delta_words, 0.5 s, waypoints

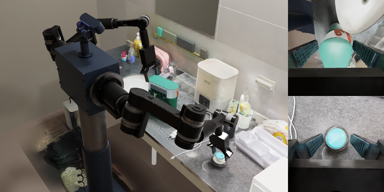R 409 1261 1280, 21 95 22, 72 0 -69, 69. L 52 1063 1739, 19 97 -15, 65 0 76, 84. Camera 1310, 0 56 83, 100 0 0

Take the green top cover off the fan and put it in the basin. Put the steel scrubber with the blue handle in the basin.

R down 1 away 1 tipaway 0 close 29 L right 1 tipaway 0 close 8
